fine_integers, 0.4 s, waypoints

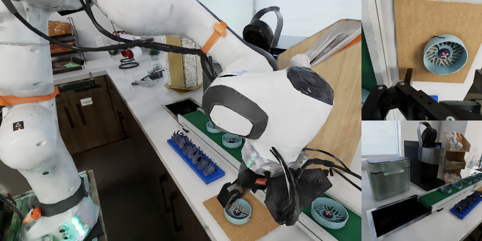R 375 -303 57, 0 33 -94, -100 2 0, 80. Camera 95 -566 488, 41 77 -48, 85 -52 -10
37463,-30350,5706,-20133,20594,3485,7966

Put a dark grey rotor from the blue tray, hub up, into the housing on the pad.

40218,-16665,6755,-19069,19814,4905,7079
